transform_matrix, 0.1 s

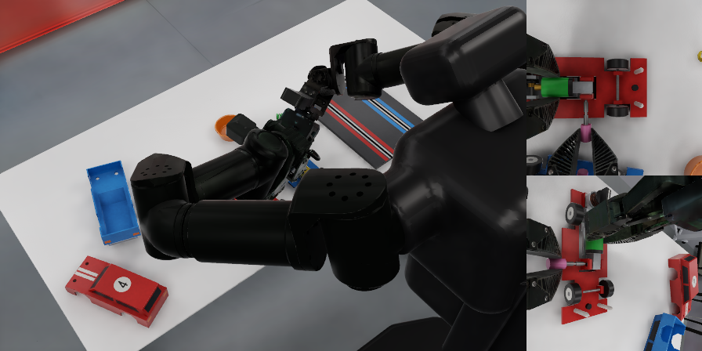R 448 34 29, -18 75 -63, 96 27 4, 13. L 391 86 34, 21 5 -98, 26 -97 1, 24. Camera -280 566 1170, 51 -36 -78, -59 -81 -1
right matrix: -0.201 0.962 -0.182 0.448 0.600 0.268 0.754 0.034 0.774 0.042 -0.631 0.029; gripper: 0.013
left matrix: 0.943 0.260 0.209 0.391 0.255 -0.966 0.050 0.086 0.214 0.006 -0.977 0.034; gripper: 0.024

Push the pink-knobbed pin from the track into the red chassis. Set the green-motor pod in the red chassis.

right matrix: -0.201 0.963 -0.181 0.447 0.602 0.267 0.753 0.039 0.773 0.043 -0.633 0.028; gripper: 0.000
left matrix: 0.943 0.260 0.208 0.391 0.255 -0.966 0.050 0.086 0.214 0.006 -0.977 0.034; gripper: 0.012
